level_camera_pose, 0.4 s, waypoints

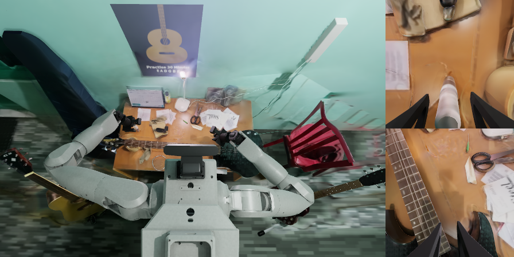R 165 1284 432, -51 82 27, 47 0 88, 21. L -388 1379 539, 34 94 0, 0 0 -100, 55. Camera 1445, 2 93 36, 100 -2 0
R541821358449582527547500588021 L403845385534594500500500400055

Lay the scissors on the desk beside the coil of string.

R541821358449582527547500589022 L414833385535594503509499400051
